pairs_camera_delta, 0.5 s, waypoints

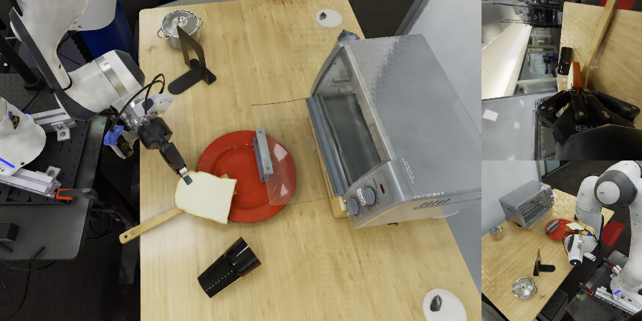R -124 45 732, 60 79 -12, -15 26 95, 9. Camera 747, 0 -44 -90

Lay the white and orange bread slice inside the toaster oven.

position x=+57 y=-55 z=-50 rotation rx=+0.2 ry=-2.8 rz=-5.6 grip=-9
